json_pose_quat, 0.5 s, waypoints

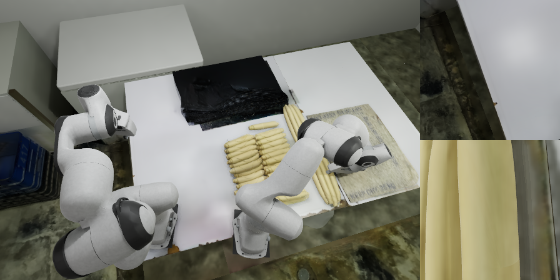R 301 -664 35, -13 52 -84, 20 -82 -53, 41. L 263 415 337, -4 3 -100, -2 -100 -3, 78. Camera -174 -14 1209, 46 2 -89, 8 -100 2
{"right": {"position": [0.301, -0.664, 0.035], "rotation": [0.276, -0.954, -0.113, 0.035], "gripper": 0.041}, "left": {"position": [0.263, 0.415, 0.337], "rotation": [0.014, -1.000, 0.008, 0.021], "gripper": 0.078}}

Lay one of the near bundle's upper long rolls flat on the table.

{"right": {"position": [0.301, -0.665, 0.035], "rotation": [0.276, -0.954, -0.113, 0.036], "gripper": 0.035}}
